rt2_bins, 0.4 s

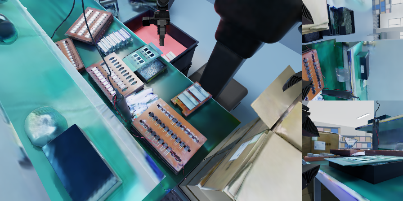R 241 -311 59, 67 74 -1, -1 -1 -100, 50. L 371 328 355, 92 -27 -27, -28 -96 -1, 94. Camera 780 220 757, -30 -35 -89, -75 66 -1

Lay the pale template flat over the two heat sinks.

0 131 128 115 128 129 125 224 128 128 128 128 128 128 0
